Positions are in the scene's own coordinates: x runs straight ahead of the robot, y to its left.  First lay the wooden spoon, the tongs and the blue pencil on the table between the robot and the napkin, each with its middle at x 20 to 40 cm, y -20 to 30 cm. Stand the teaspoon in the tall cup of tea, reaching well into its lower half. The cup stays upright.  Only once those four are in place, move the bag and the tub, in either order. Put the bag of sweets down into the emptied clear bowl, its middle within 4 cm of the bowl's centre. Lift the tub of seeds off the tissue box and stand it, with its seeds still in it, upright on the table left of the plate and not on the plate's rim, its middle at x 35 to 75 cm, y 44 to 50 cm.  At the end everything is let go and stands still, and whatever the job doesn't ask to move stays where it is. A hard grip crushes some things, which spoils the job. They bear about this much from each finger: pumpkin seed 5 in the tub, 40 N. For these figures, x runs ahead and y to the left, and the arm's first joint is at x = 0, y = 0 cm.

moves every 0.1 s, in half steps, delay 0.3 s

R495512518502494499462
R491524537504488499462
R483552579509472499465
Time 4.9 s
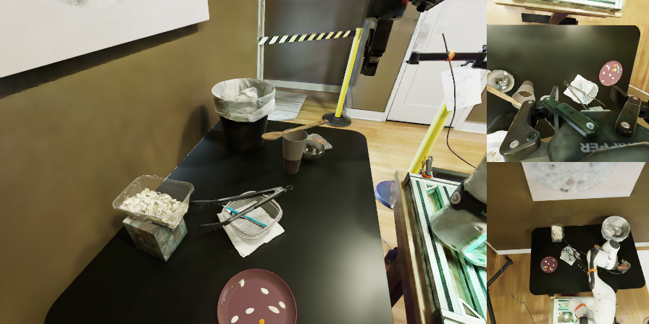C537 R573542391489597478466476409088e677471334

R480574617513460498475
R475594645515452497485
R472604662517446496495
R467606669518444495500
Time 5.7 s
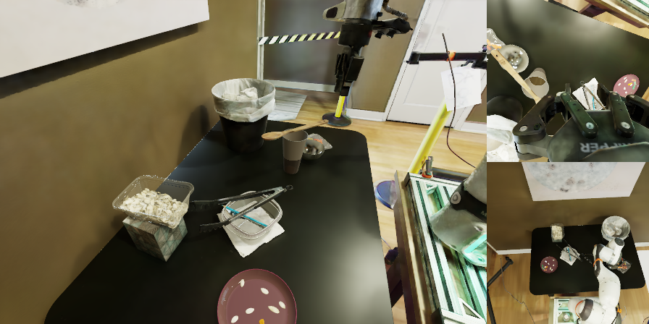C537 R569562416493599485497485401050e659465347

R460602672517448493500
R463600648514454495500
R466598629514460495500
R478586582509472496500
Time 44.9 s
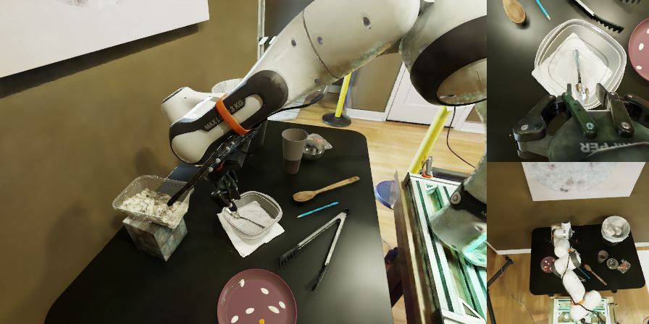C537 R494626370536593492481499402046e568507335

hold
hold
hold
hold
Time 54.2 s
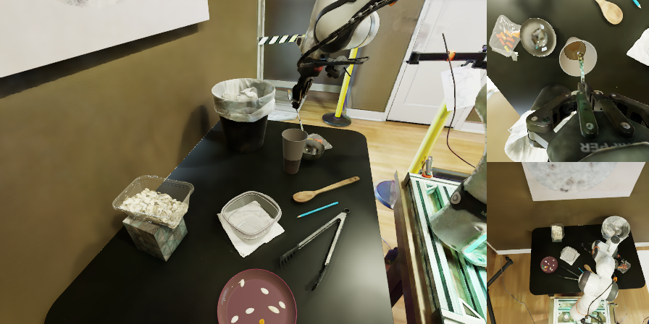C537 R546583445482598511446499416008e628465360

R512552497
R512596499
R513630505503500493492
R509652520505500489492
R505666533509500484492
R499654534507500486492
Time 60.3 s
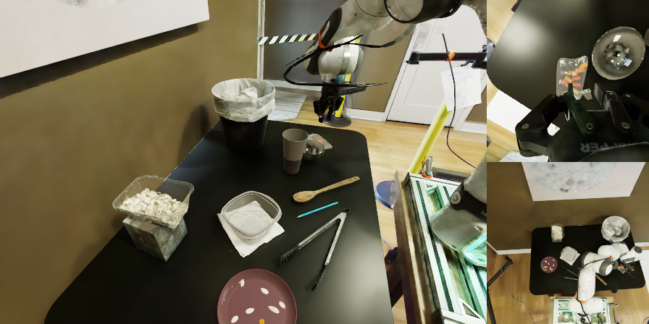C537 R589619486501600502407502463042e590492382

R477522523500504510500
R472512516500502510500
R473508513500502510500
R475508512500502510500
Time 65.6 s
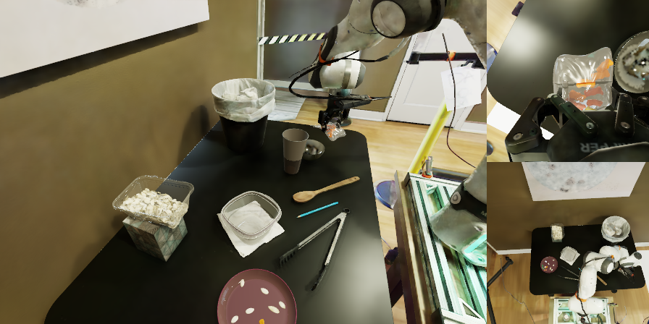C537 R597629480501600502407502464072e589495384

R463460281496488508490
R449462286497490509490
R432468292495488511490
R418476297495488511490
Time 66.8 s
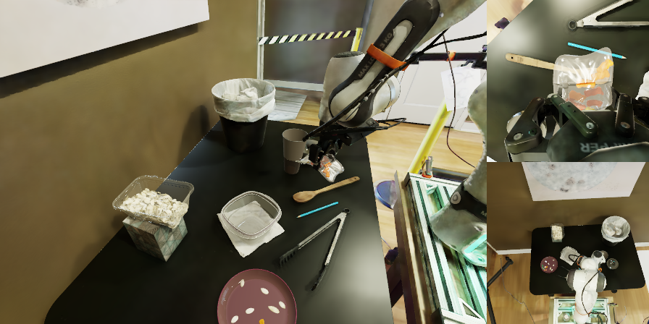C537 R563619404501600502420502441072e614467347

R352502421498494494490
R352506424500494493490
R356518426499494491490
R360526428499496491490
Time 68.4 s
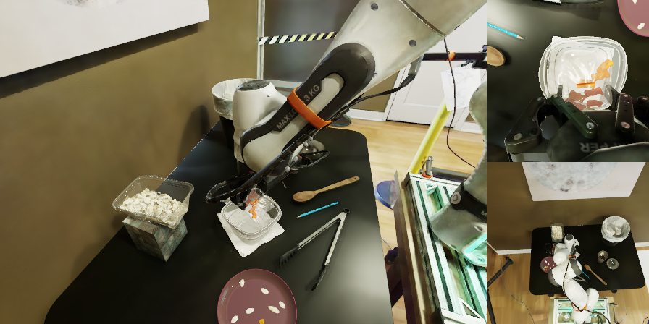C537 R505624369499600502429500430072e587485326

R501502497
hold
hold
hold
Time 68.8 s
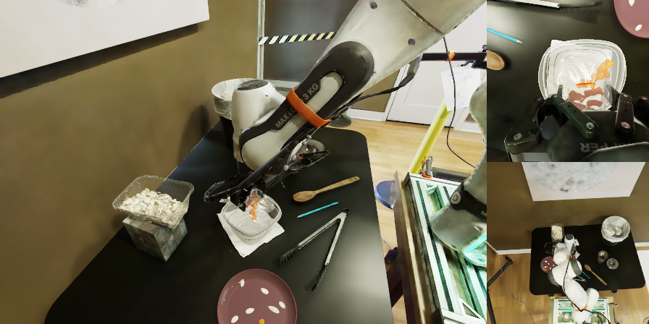C537 R505625369500600500427500432072e587485327

R494520502
R489538505
R490562507
R491582508
R491588511503494501490
R490588514506494501490
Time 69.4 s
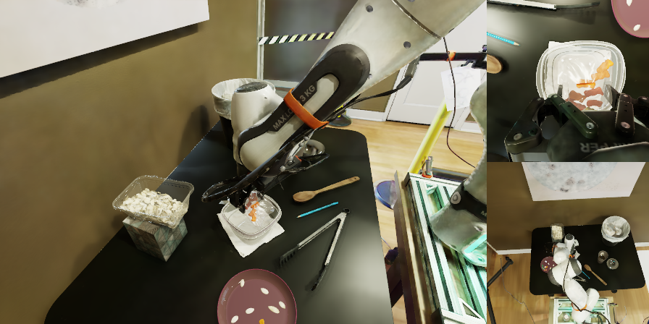C537 R505627368500600499426499433072e585486327

R497570509506494501490
R503552505505494504490
R501528504503494505490
R497512507503494505490
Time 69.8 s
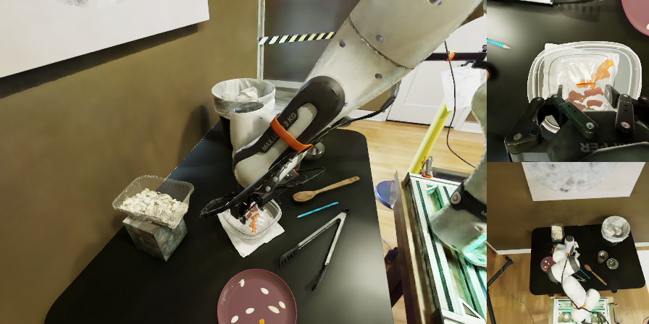C537 R505639367502600498425500434072e579493327

R497500509503494505490
R495496511503496505490
R495498511503496505490
R495498511503496505490
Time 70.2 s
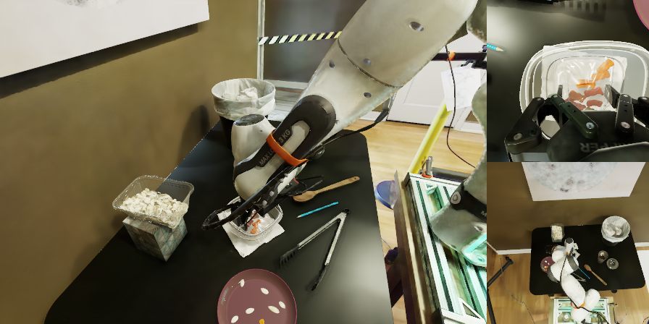C537 R506644366503600498425501433072e576496326

R495500511505496504490
R497502509504496502490
R499502506
R502504503
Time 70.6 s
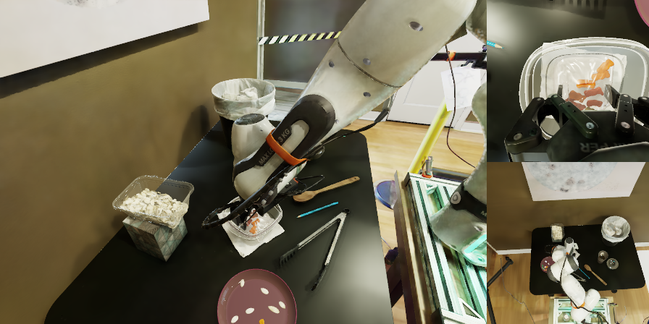C537 R505644367501600498426500433072e576496327

R502504503
R502504503
R502504503
R501502502
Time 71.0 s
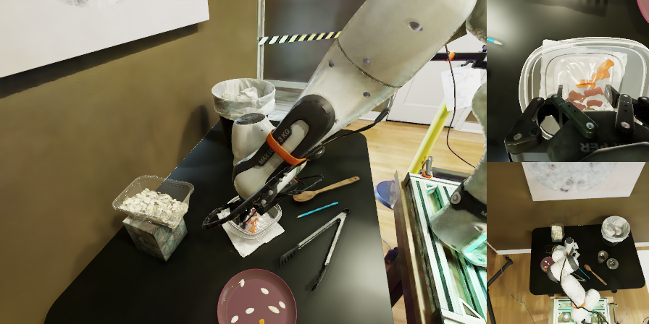C537 R505643368501600499427500432072e576496327

hold
hold
hold
hold
R503500501500500500514
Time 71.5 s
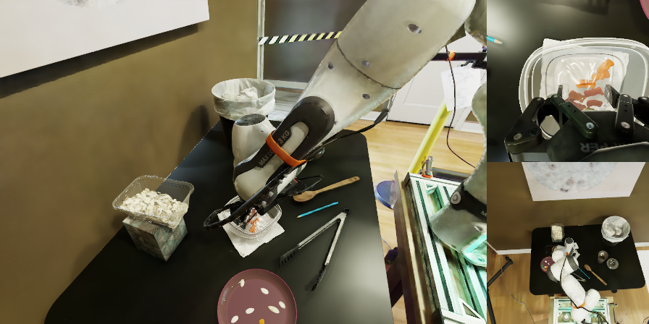C537 R505644368501600500427500432072e576497327

R501500502500500500509
R501500502500500500509
hold
hold
hold
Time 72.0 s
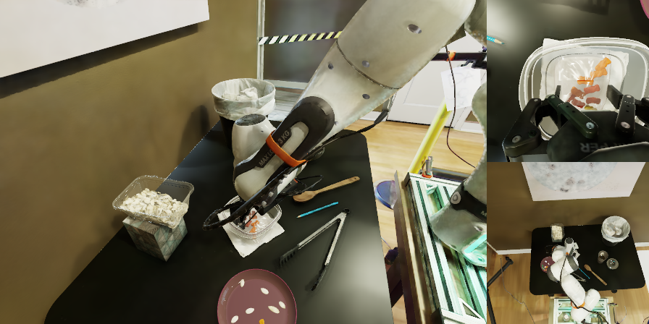C537 R505644368500600500427500432080e576497327

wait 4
R508474497
R511448495
R499398496501498502500
R491350494
R467320486497488507500
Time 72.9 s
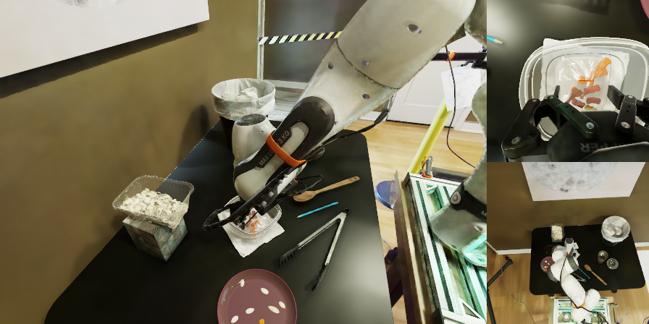C537 R505644368500600500427500432081e577496326

R449308481495480513500
R427320489493472519500
R413334496493466519500
R389360507496462519500
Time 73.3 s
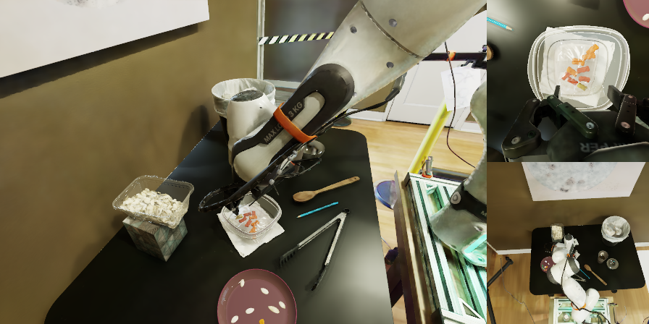C537 R499626370496600503431499428081e583489326

R369382516499460520500
R352414520499460520500e459528542
R340440517499460520500e435550544
R348470514498466516500
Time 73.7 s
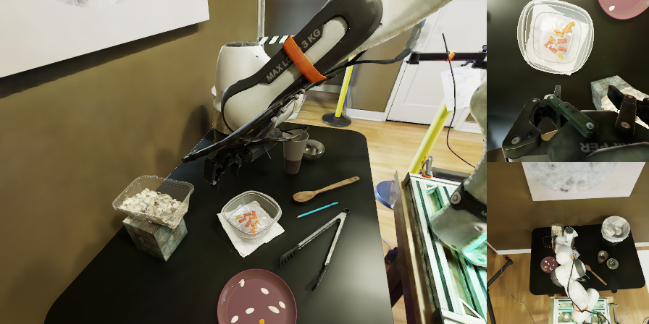C537 R484602370482598499444489418081e590481331

R357490510499470513500
R390514502499480506500
R419528494498486504500
R449526489497492499500
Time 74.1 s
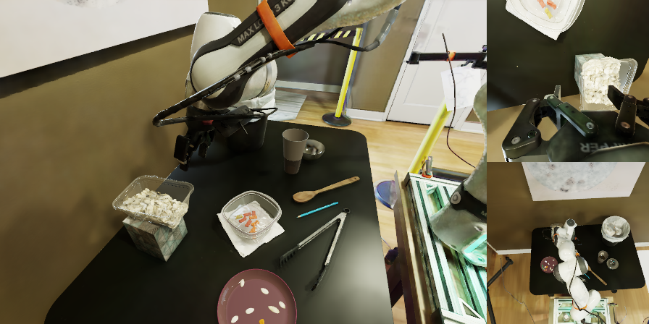C537 R463591374470595496462484409081e585484337

R469516487496494498500
R479504487
R485498486496496498500
R490496485494498499500
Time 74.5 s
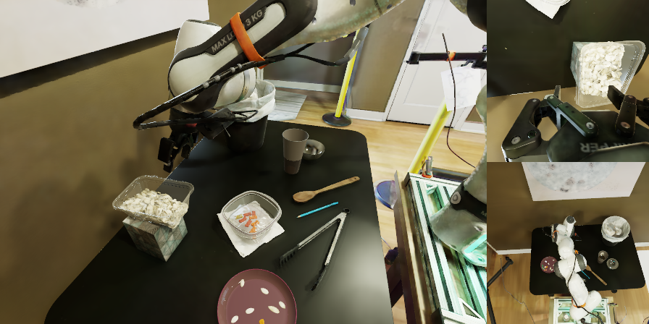C537 R453594375468595495468484407081e578491339

R493498486494498499500
R492502488
R493506493498498497500
R495508496
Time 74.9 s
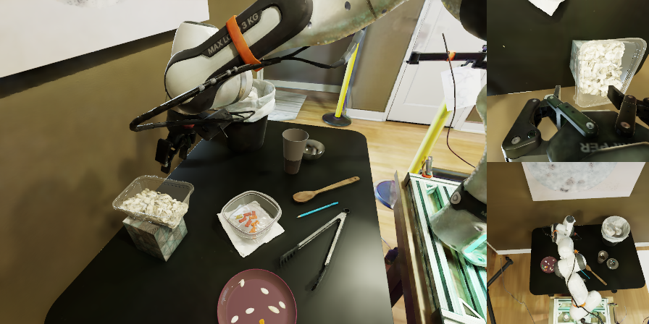C537 R452594375468594494469484407081e577492339

R497506499
R498504501
hold
hold
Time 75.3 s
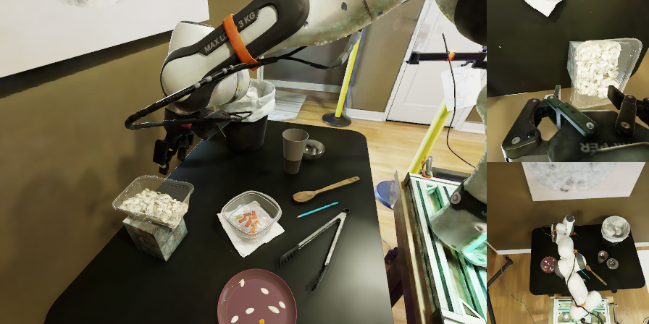C537 R451594374469595492469482406081e576493339

hold
hold
R503500501500500500467
R503500501500500500467
R503500501500500500470
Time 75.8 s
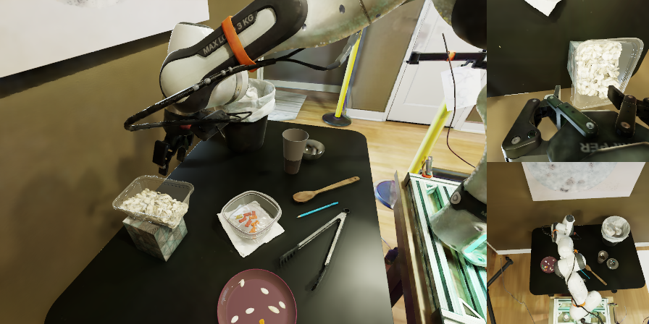C537 R451595374469595492469483406081e576494339

R502500499500500500480
R502500499500500500490
hold
hold
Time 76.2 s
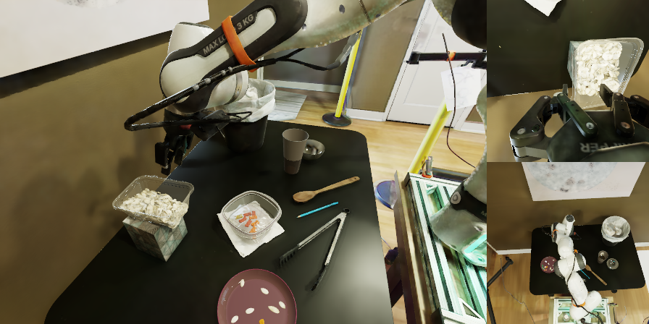C537 R451595374469595492469483406053e576494339

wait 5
R490522507
R477544513500496500500
R464574515
R449596518
R453588510
R460574505
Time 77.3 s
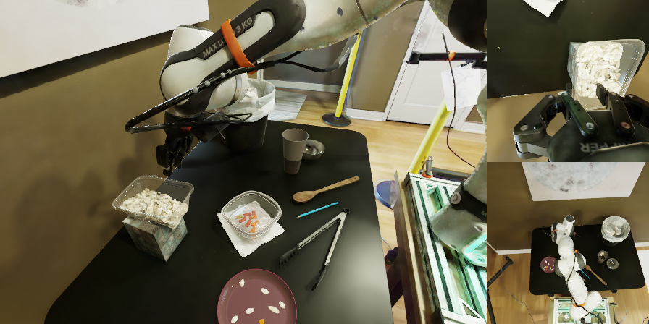C537 R451597374470595492470482406047e575495340

R467544501
R471518500502500506500
R475500502502500506500
R479494505502500506500
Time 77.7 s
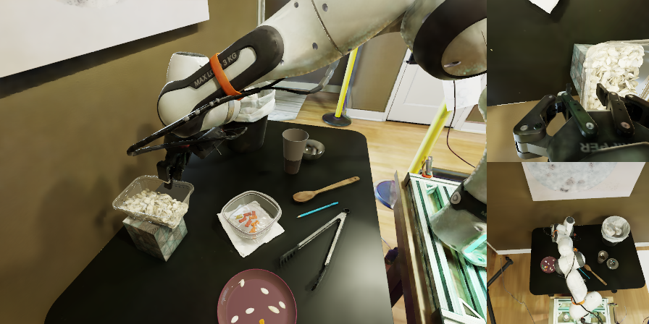C537 R448610375472596491470482406047e570503342

R482496505
R485500503
R486504505
R488508503
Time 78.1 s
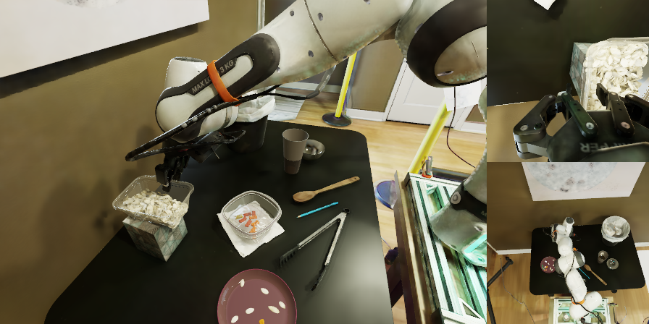C537 R446611375471595491470482406047e569505342

R491508504
R494504502
hold
hold
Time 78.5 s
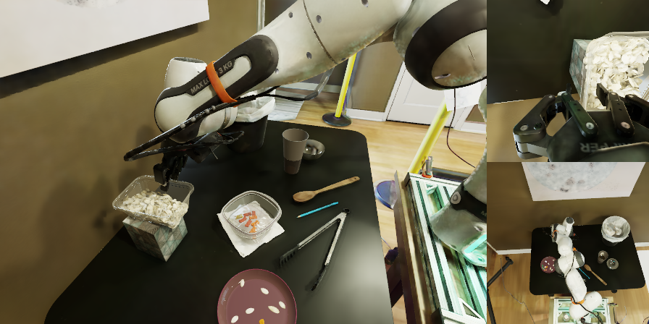C537 R445611375470595491471482406047e568506342

hold
hold
hold
hold
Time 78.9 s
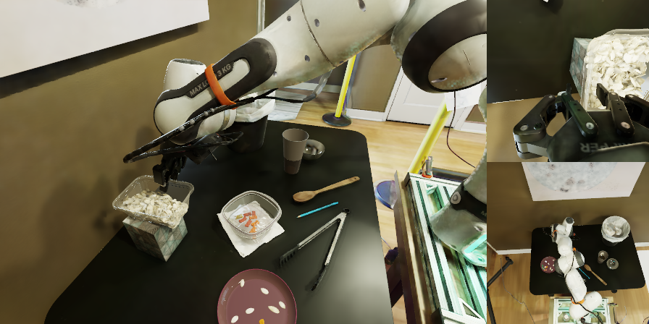C537 R444611375469595492471482406047e568507342

R501500502501500502460
R501500502501500502460
R503500501500500500460
R504502499500500500466
R504502499500500500475
R506502501502500499485
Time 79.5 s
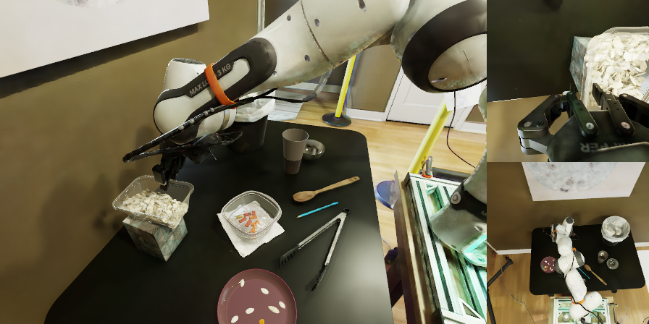C537 R444611375469595492471482406030e568507342

R507502503502500499486
R507502503502500499486
R507502503502500499486
R507502503
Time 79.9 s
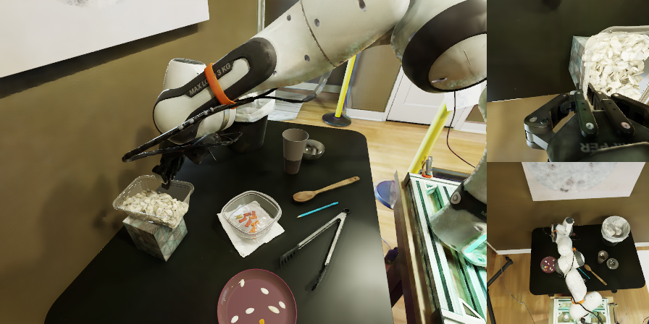C537 R443611375468594492471482406014e568507342

R507502503
R507502503
R507502503
R510482500491500501490
R512460499481500503490
R507436478471500507490
R500414454465498509490
R494408402471498507488
R489406355479496505488
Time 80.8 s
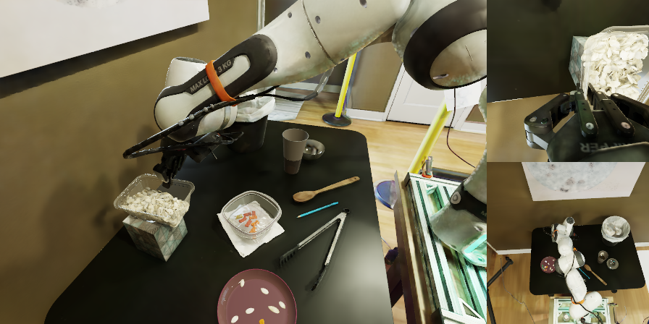C537 R444610375467594490471479407013e569505342

R487416313485498503488
R490430292487500499490
R495486308490502500490
R497536335494504499490
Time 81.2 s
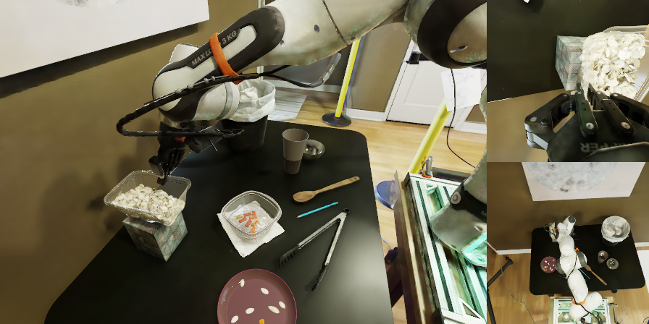C537 R443601366464591481473470408012e571500342

R493586372
R483618393497506499490
R471632404496506501490
R462634405495506503490e450602476
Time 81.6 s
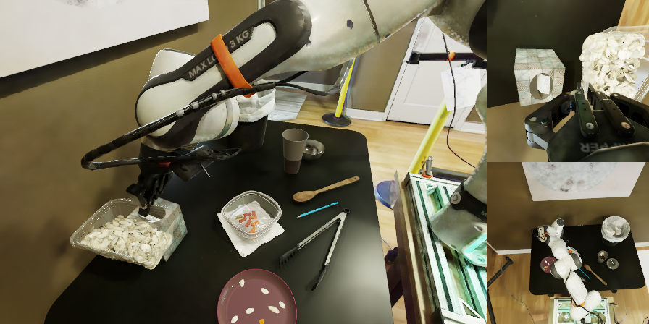C537 R443601337465591477475467409012e573499333

R457620411495506503490
R454606418493506504490
R453584438493508504490
R453568452492508506490
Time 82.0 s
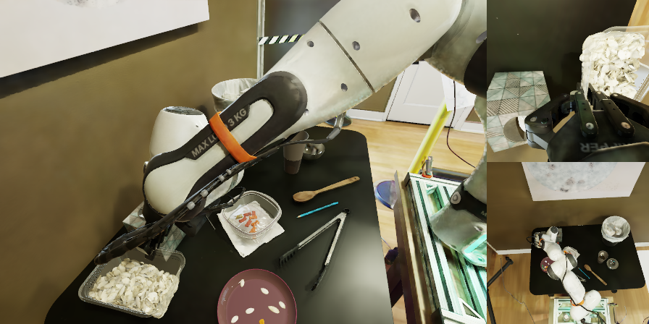C537 R446623323467592478476469408012e569507327

R460544462492508506490
R466528468491506504490
R468506474491506504490
R465492477491506504490
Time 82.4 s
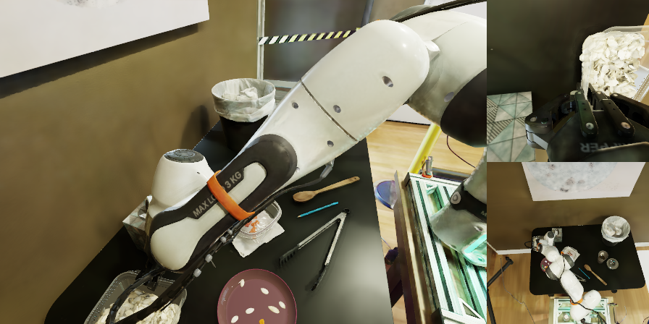C537 R445639316467592479475470408012e565518325

R468486481491506504490
R470488481491506504490
R470488481491506504490
R470488481491506504490
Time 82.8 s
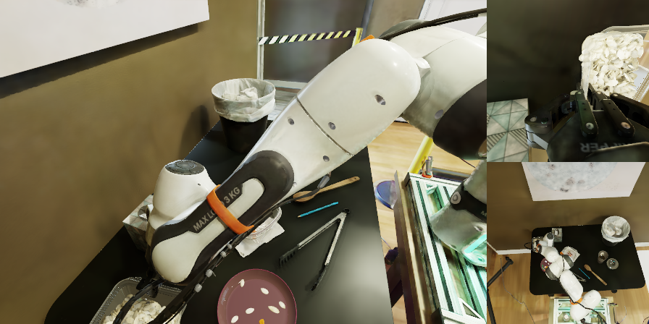C537 R445642315467592479476470408012e564522324

R471490486492506503490
R476494490495504503490
R484496494
R491498497
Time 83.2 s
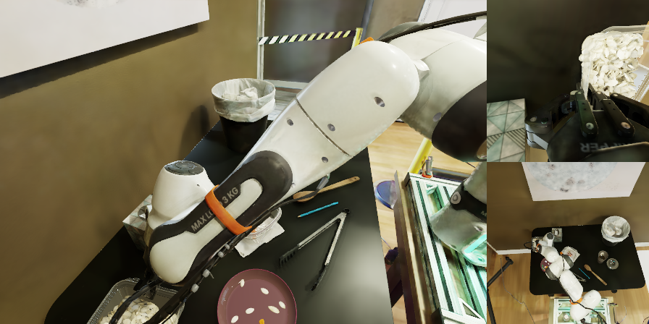C537 R443642313466591477475468409012e564523324

R493498497
R493496497
R496496498
R498496497
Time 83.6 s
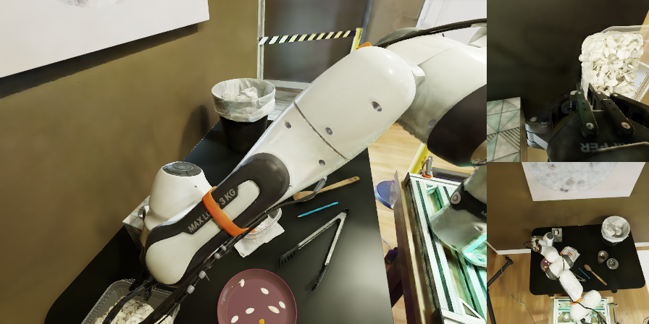C537 R441642313465591477474467409012e564524324

hold
hold
hold
hold
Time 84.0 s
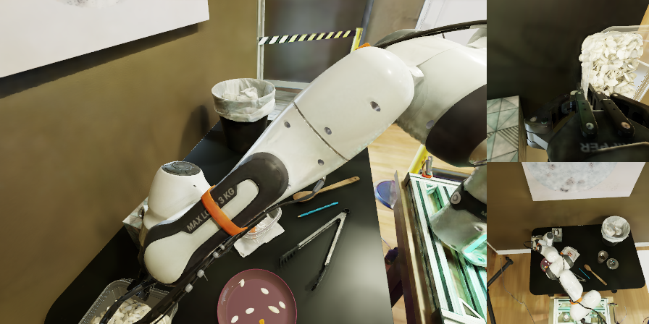C537 R440641312464590477474466410012e563525325

hold
R503500501499500498530
R503500501499500498530
R503500501499500498529
R504502499499500498520
R506504501501500497510
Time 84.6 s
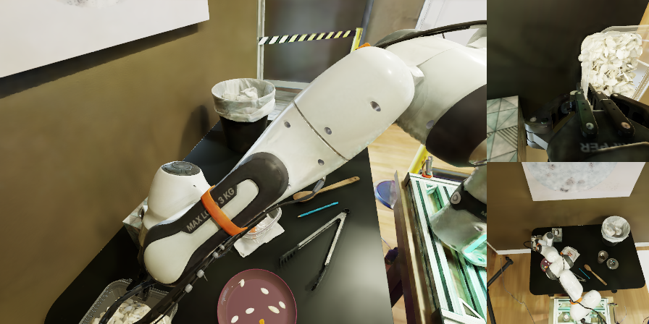C537 R440641312464590476474466410017e563525325

R506504501
R504502502
hold
hold
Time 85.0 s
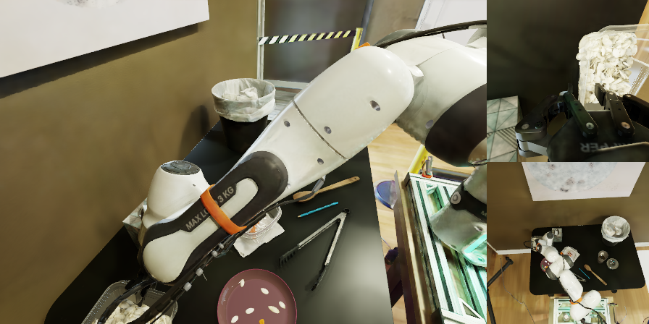C537 R440641312464590476473465410042e563525325

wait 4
R508476509
R515450514
R533402516
R553360517
R559346513
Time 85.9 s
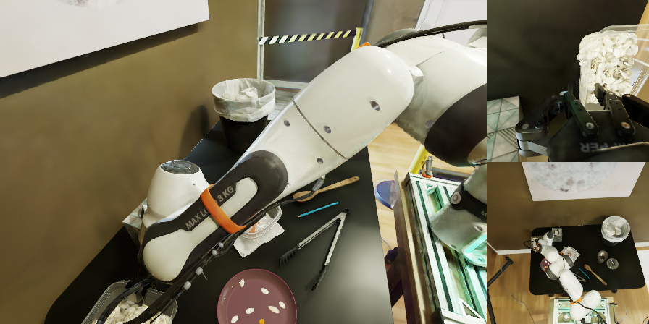C537 R440641313464590476473466410042e564523325

R564346510
R554384509
R543420510
R534462508
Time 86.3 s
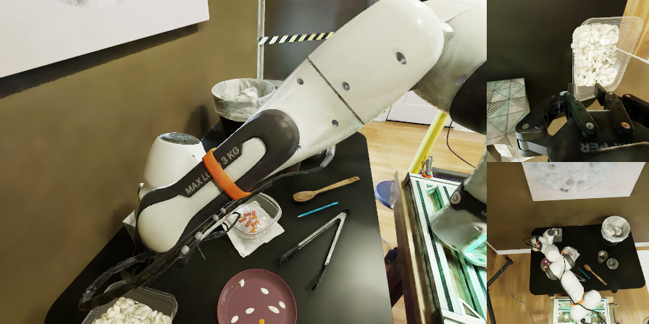C537 R441624316463590476473465410042e567513325

R528486505
R523500502
R519500499
R515496497
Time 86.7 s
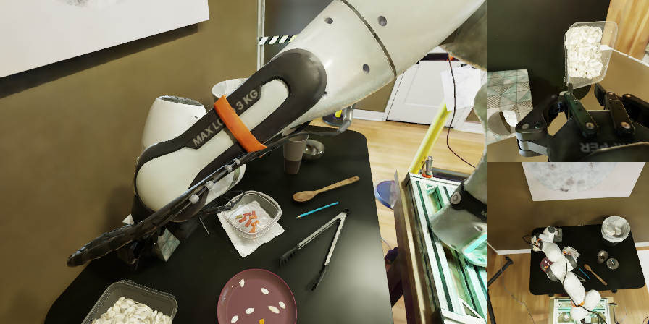C537 R444611317464590475473464411042e573502326

R513494498
R513492498
R513490498
R509492499
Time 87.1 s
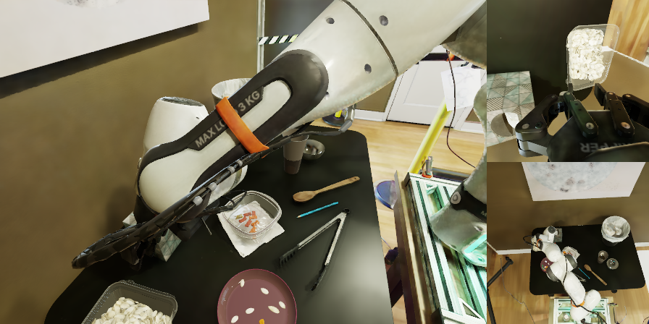C537 R445612317465590476473465410042e573501326

R506494501
hold
hold
R497502502
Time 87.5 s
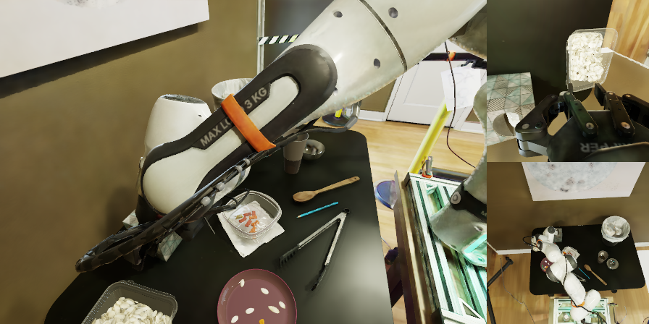C537 R447611316465591476473466410042e574500325

R497502502
R494500502
R494500502
R494500502
R496500501
R496500501
R496502501
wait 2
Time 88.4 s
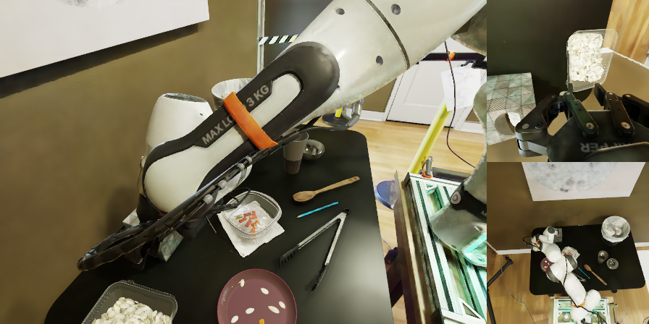C537 R448610317465591476473466410042e574499326

hold
hold
hold
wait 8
R496498498
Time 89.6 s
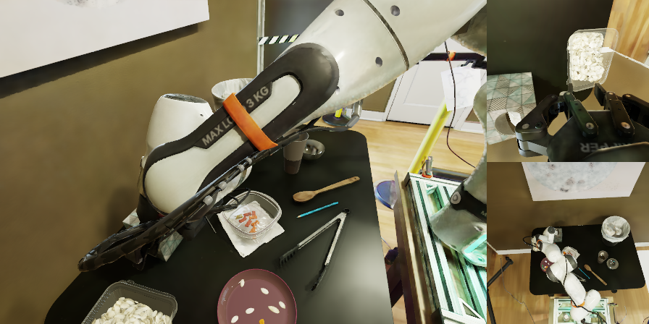C537 R447611317465591477473466410042e574499326

R496498498
hold
hold
hold
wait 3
